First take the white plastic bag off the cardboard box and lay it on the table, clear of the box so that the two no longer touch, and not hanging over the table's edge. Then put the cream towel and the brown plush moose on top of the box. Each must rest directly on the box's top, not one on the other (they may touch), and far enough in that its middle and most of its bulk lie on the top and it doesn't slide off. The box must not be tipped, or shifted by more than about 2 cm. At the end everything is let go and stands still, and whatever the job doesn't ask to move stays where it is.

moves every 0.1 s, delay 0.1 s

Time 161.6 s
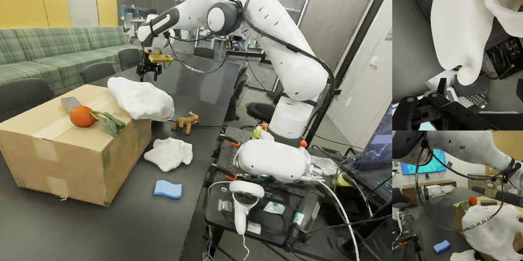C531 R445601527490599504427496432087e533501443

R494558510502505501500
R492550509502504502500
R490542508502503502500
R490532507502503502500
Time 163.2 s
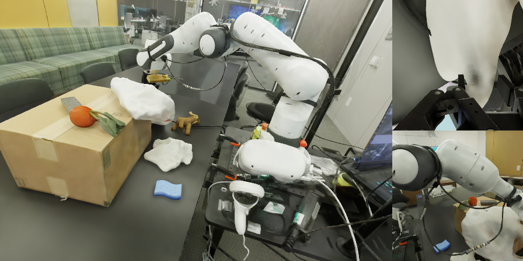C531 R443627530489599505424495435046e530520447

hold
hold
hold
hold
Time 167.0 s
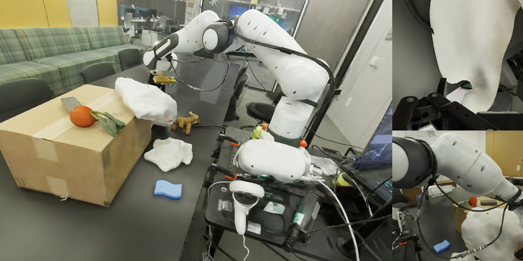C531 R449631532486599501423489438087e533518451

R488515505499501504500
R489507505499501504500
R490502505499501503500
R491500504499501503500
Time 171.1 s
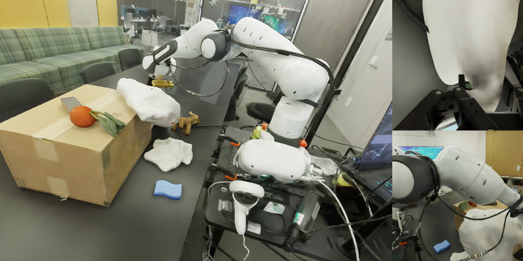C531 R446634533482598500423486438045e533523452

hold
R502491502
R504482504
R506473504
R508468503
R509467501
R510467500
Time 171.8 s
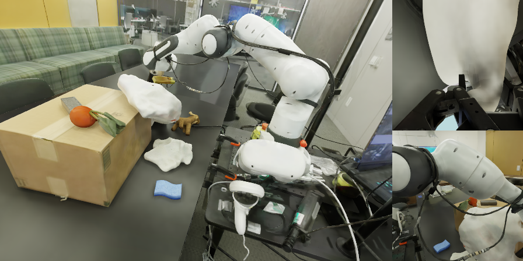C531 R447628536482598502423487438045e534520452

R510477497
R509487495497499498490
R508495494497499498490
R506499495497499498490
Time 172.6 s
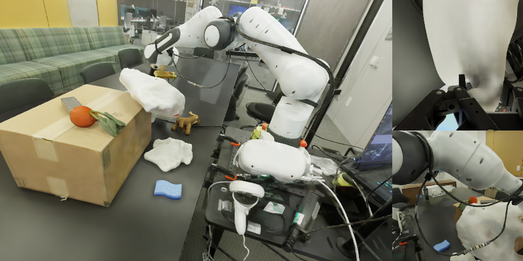C531 R449621535483598501423487438044e535514451

R501498501
hold
hold
R498501501
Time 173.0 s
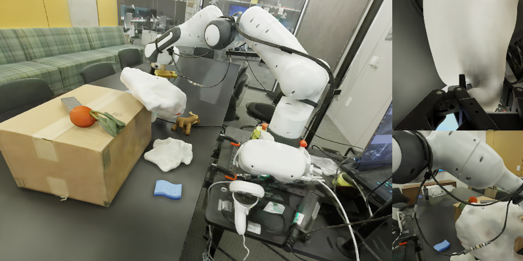C531 R450621535483599500423487438044e535513451

R498501501
R498501501
R497501501
R497501501
R498501501
R499502501
R499502501
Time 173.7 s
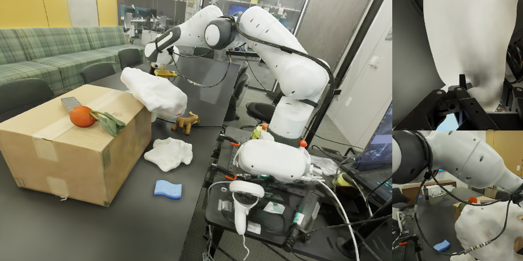C531 R449620535483599500423487438043e535513451

R499502501
R499502501
R499502501
hold
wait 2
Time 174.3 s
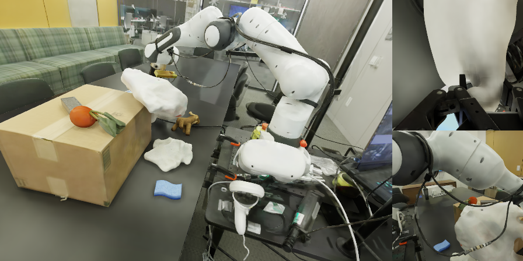C531 R449621535483599500423486438043e535514452

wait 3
R512485499
R523470498
R541448496
R555431492
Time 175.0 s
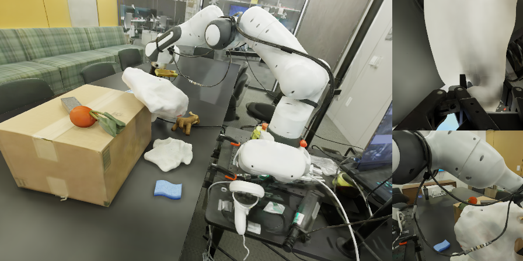C531 R451618537483598500423486438043e536511451

R566420481
R572416471
R572419453
R570424439
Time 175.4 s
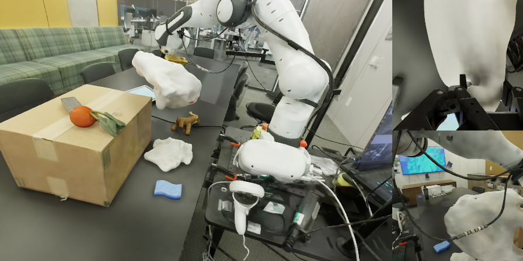C531 R464596538482598501422486439042e544491447

R563434421500501497490
R557443408501503494490
R545456396503505492490
R535466389504507491490
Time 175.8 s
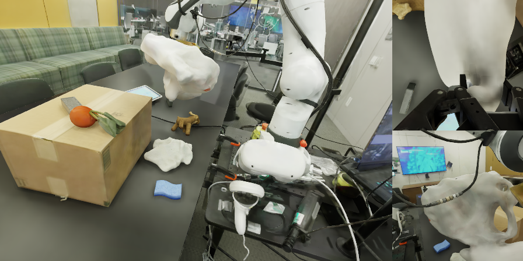C531 R478574519487599503421491439042e558468431

R525478386504507492490
R518487388504507493490
R513494391504507494490
R510498393503507494490
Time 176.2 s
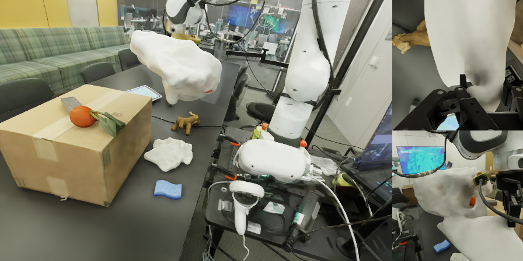C531 R479568492496600507418501443042e567458416

R508499395503507494490
R507499397503507494490
R506499399503507494490
R505499400504506494490
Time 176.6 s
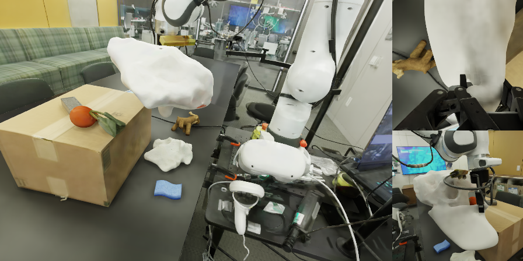C531 R476568461504599511415509448042e572454407

R504499402504506493490
R504499403504506493490
R503500405504507493490
R500499407504507493490
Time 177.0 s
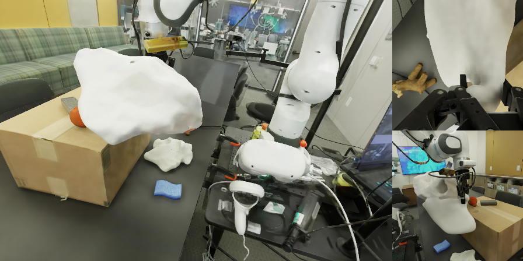C531 R474567431512598514414518453042e573453401

R497498408504507493490
R494500408503506492490
R491503407503506492490
R490505406503507491490
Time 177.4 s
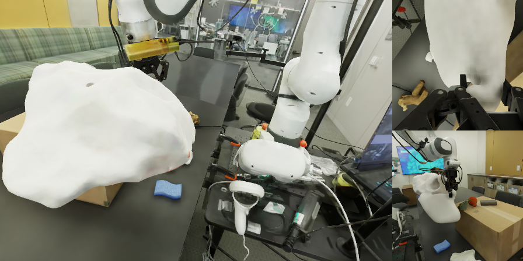C531 R472566402519596518413525459042e569454397

R488514406503507490490
R487522407502508490490
R485540414503509488490
R485555421504511485490
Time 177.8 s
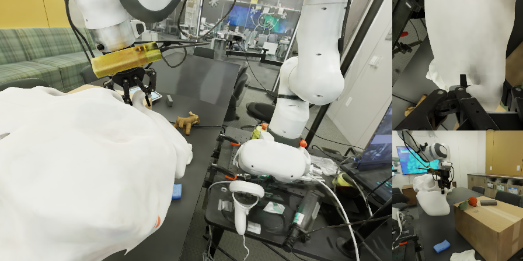C531 R468569371528594521412534466041e554462392

R485573435506511483490
R484586446506512483490
R483594457507511483490
R483597464507511484490
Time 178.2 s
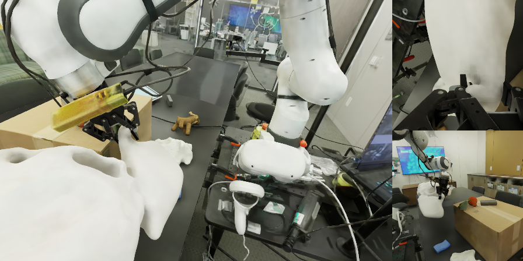C531 R465590354545587522416549477041e533480385

R484595469507509486490
R485593472506508488490
R488582476504505492490
R491573480502503496490
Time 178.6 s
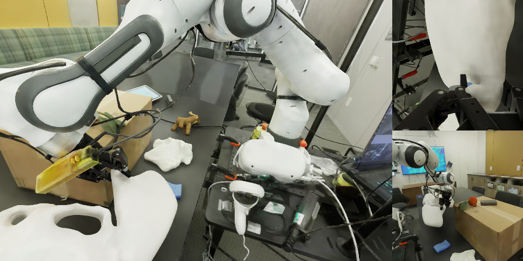C531 R463615349556580523421560486041e519503379

R494556484
R496541487
R496523489
R497510490
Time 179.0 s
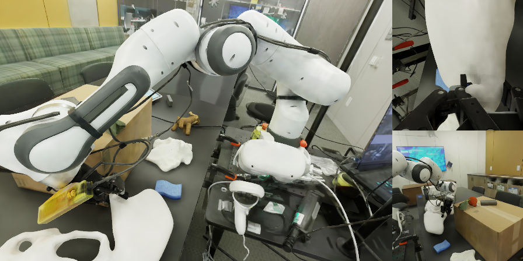C531 R461633347559578522422562489041e515521375

R499503492500500500540
R501499493501499500540
R502499493501499500540
R504500493501499500539
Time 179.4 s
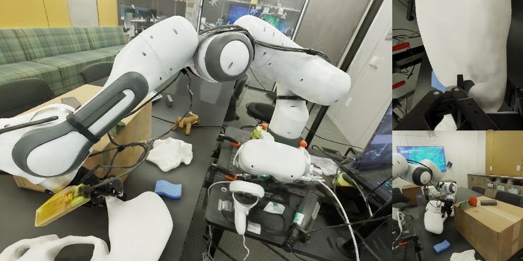C531 R460634346558578522422561489053e515524374

R504501493500499499529
R504501495500500499520
R502501498499501499511
hold
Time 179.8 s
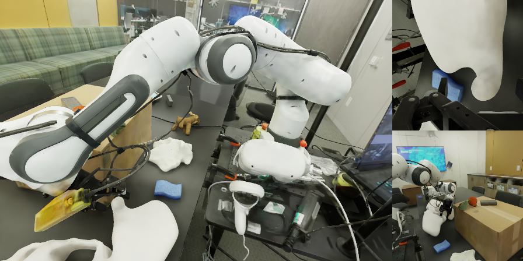C531 R461634345558578524422562489086e516525372

hold
hold
hold
hold
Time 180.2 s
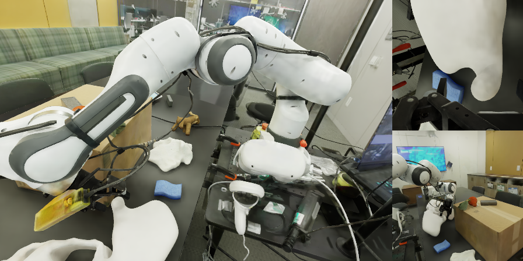C531 R460635345559578523422562490087e516525372

hold
hold
hold
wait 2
R501500498
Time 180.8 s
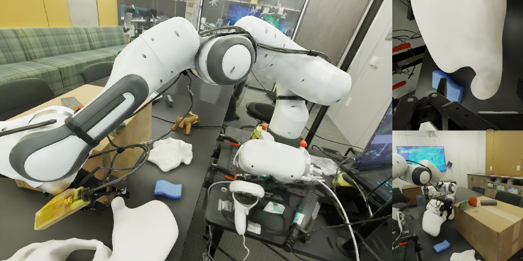C531 R460635345559578523422562489087e516525373

hold
hold
hold
hold
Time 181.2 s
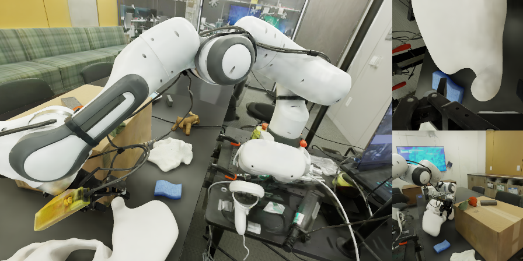C531 R461635345559578522422562489087e516525373

hold
R494484498498495502500
R487468495496491504500
R484446501492484507500
R484429509490478510500
R500431527489474511500
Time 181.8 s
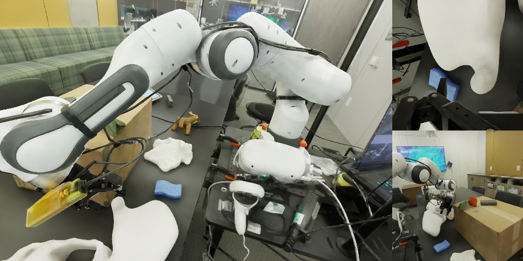C531 R457627343555581521422559478087e516519373

R511449531492479509500
R529457547492477509500
R543464560491475510500
R552463571489471512500
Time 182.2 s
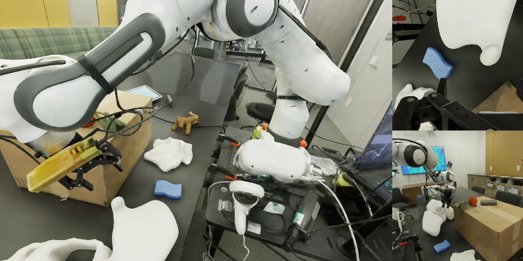C531 R454611348542588521424547456087e523497380

R564463580488469512500
R583472587490468509500
R597492591491467507500
R603509591491467506500
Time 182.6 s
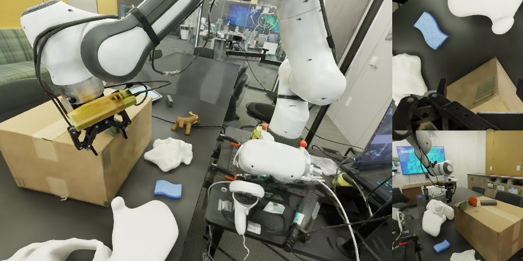C531 R454593369517598514435522427087e541471393

R601523591493473503500
R590526589494480502500
R563525585495485505500
R543523581494488507500
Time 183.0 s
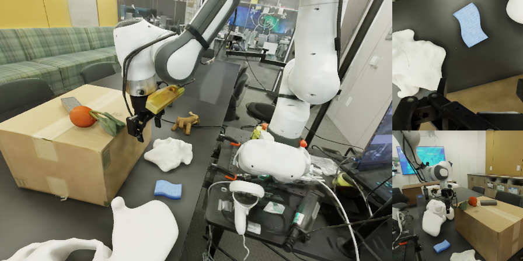C531 R479602396513599511454516412087e557459400

R531527578494489507500
R525532576495489507500
R522536574495489507500
R519540573495489506500
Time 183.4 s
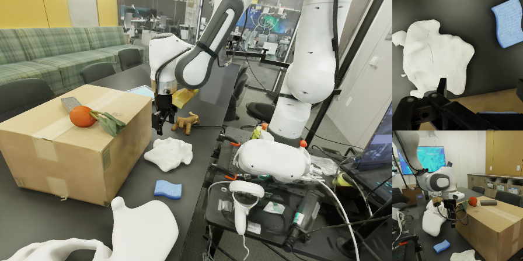C531 R486609417508599507461509408087e560459406

R517542570496489506500
R515541568496490505500
R511536558497491505500
R507531550497492505500
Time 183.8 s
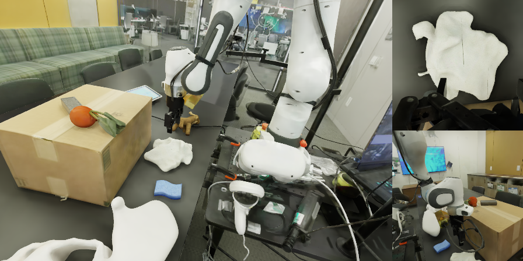C531 R493621439504600502469503405087e555463416

R500520531498494504500
R496511516499496503500
R493503504500497503500
R492499498500498503500
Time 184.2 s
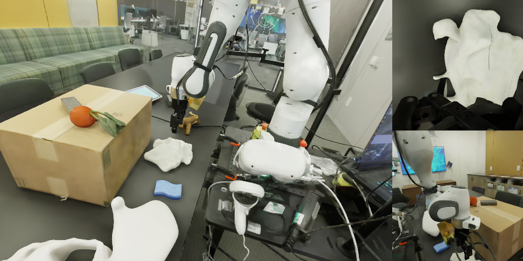C531 R496628449503600500474500403087e552467425

R493497498500499503500
R495498500
R497498501
hold
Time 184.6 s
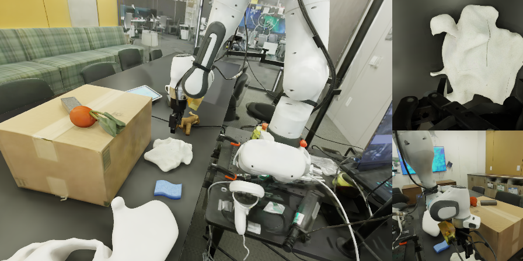C531 R494628449501600500475500403087e552468425

hold
hold
R502500499
R502500498
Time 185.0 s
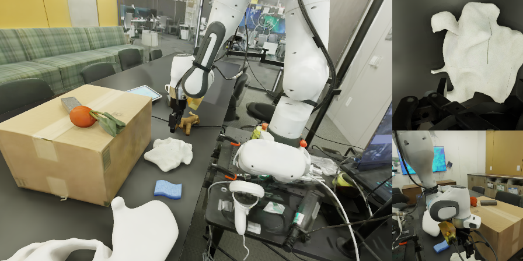C531 R494627449500600500475500403087e552468425

R502500498
R502500499
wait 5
R499515499
R498532498
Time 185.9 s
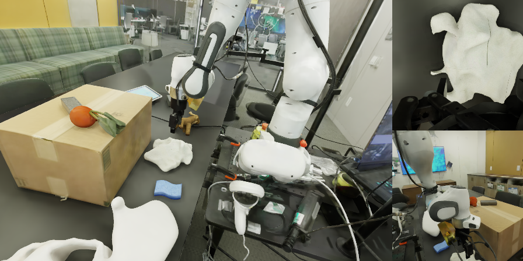C531 R494628449500600500475500403087e551468425

R497551498501499500500
R495565499
R493573501
R491575502
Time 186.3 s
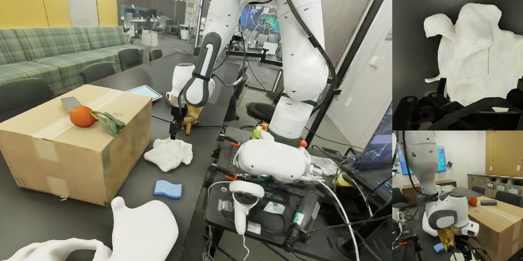C531 R495641447499600499476498403087e543477429

R491568504
R491561506
R492548507
R492538507
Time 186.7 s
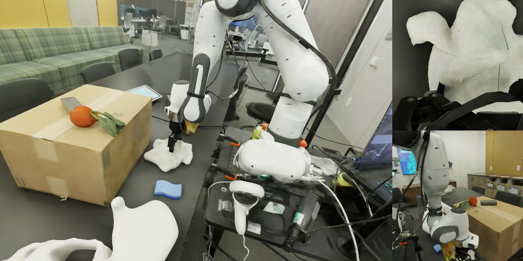C531 R495656446499600498476498403087e534489432

R493525506
R495517505
R496514504502499498460
R496514504502499498460
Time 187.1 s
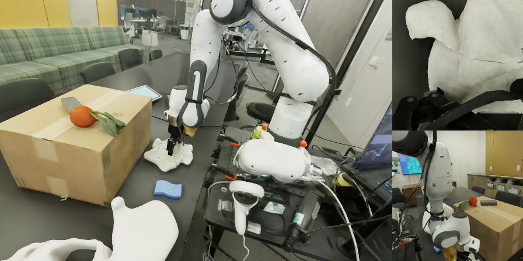C531 R494660447498600499476498403086e531493433

R497514504502500498460
R500516505502500498460
R504518505501501497460e490516499
R506522503501500496460
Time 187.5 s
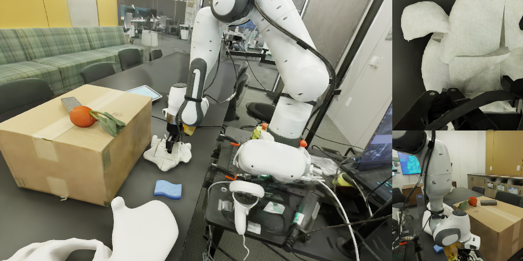C531 R491658447497600499476499403052e531492432

R507523501501500496460
R507523501501500496460
R507524500501500496460
R507524500501499496460
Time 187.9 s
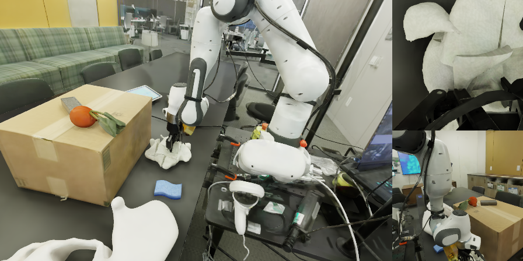C531 R491657448497600500476499403043e532492432

R507524500501499496460
R507524500501499496490
R507524500501499496490
R507524500501499496490
R507524500501499496490
R507509500501499496490
R507495500501499496490
R507475500501499496490
R507456500501499496490
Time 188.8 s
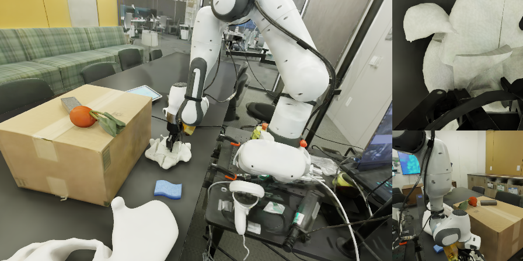C531 R491656448497600500476499403043e533489432

R507438499500499496490
R507427498500499496490
R509422498500500497490
R511421498500500497490
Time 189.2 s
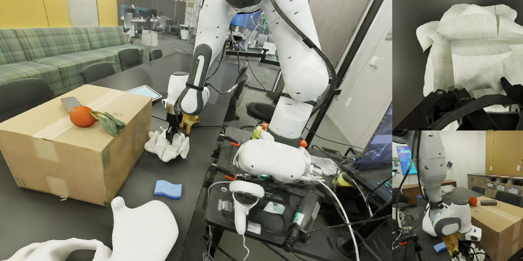C531 R490643448497600500476499403043e539480429

R513443497500500497490
R513464497500499497490
R512484497500499497490
R509495497499500497490
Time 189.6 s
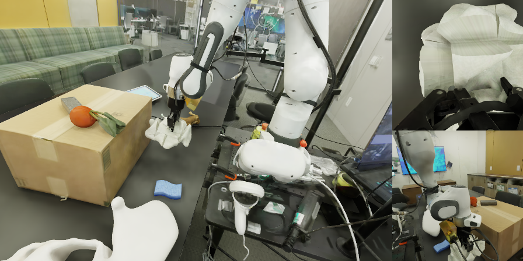C531 R491627449497600501476500403043e551468424

R507499498499500497490
R505499499
R503498500
R501497500
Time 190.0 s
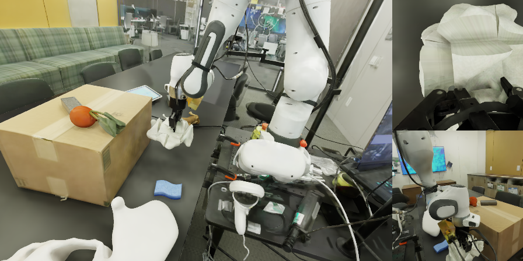C531 R493627448499600500476500403043e552467423

R499497501
R498498501
R498499501
hold
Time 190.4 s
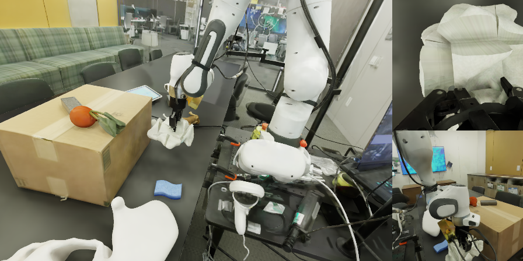C531 R493626448500600500476500403043e552466423

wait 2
R499483500
R499465500500500501490
R499439501501499502490
R501420501501499503490
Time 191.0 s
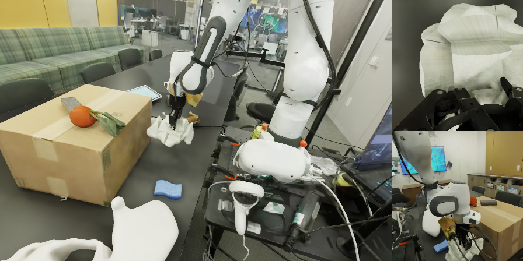C531 R492622448500600499476499403043e556464421

R505408500502499503490
R510404498502499503490
R511404497502499503490
R511406497502499503490
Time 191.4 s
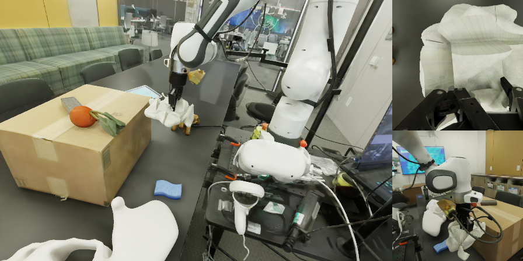C531 R490596449497600499477499403043e571455409

R499411500502499504490
R485415503502499504490
R460431509502499505490
R438447513502498506490
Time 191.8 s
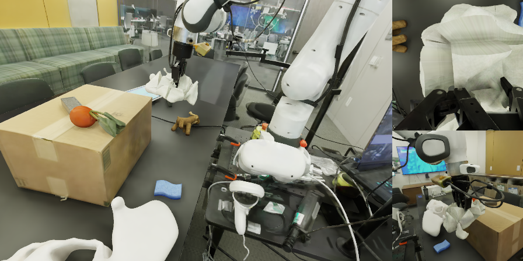C531 R489568449494600501478500402043e586451397

R420472516501498506490
R410492519500499505490
R403508522499500504490
R399516526500501503490
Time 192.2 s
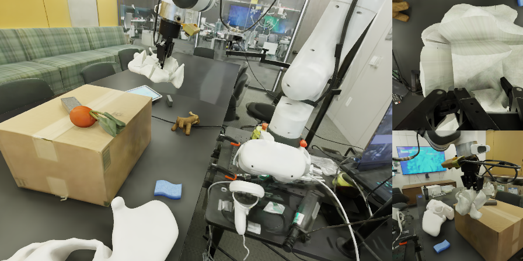C531 R470555451486599503481500402043e582452400

R396518528501501503490
R394517529502501504490
R393516529502501504490
R394516529502501504490
